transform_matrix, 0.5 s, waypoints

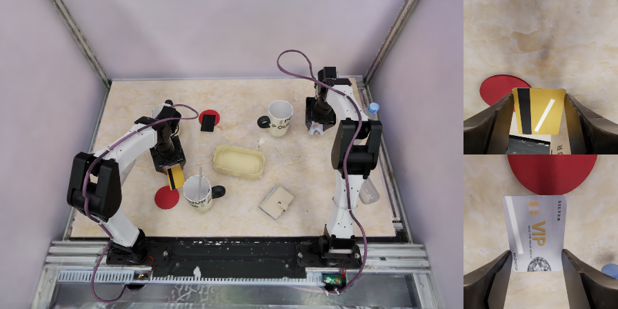R 460 -315 64, 25 -4 -97, -8 -100 2, 53. L 283 213 70, 13 7 -99, 35 -94 -2, 53. Camera -150 -35 966, 48 4 -88, 2 -100 -4
right matrix: 0.966 -0.083 0.245 0.460 -0.076 -0.996 -0.036 -0.315 0.247 0.016 -0.969 0.064; gripper: 0.053
left matrix: 0.928 0.349 0.134 0.283 0.343 -0.937 0.067 0.213 0.149 -0.016 -0.989 0.070; gripper: 0.053

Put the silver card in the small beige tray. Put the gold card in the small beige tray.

right matrix: 0.806 0.561 0.188 0.361 0.537 -0.827 0.166 -0.206 0.248 -0.033 -0.968 0.130; gripper: 0.042
left matrix: 0.493 0.869 0.040 0.337 0.853 -0.492 0.173 0.075 0.170 -0.051 -0.984 0.101; gripper: 0.043
